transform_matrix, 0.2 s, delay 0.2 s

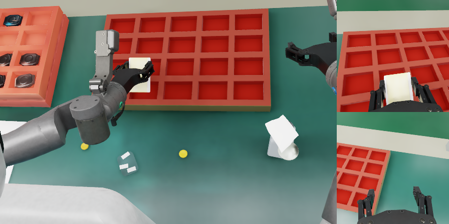R 470 -334 224, 80 21 -57, 25 -97 1, 72. L 499 44 97, 82 -14 -55, -7 -99 13, 51. Camera 19 -203 874, 41 19 -89, 9 -98 -16
right matrix: 0.546 0.255 0.798 0.470 0.151 -0.967 0.205 -0.334 0.824 0.008 -0.567 0.224; gripper: 0.072
left matrix: 0.563 -0.075 0.823 0.499 0.069 -0.988 -0.137 0.044 0.823 0.134 -0.551 0.097; gripper: 0.051

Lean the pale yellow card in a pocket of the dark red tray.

left matrix: 0.562 -0.072 0.824 0.500 0.071 -0.988 -0.134 0.044 0.824 0.134 -0.550 0.092; gripper: 0.045
